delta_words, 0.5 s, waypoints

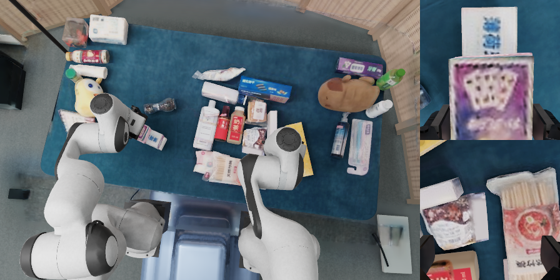R 212 1289 145, 0 100 0, -32 0 -95, 85. L -296 1349 247, 8 100 -4, -41 -1 -91, 58. Camera 1507, 0 99 15, 100 0 0

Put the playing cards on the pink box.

R right 0 tipaway 0 open 1 L left 1 down 1 tipaway 0 open 27
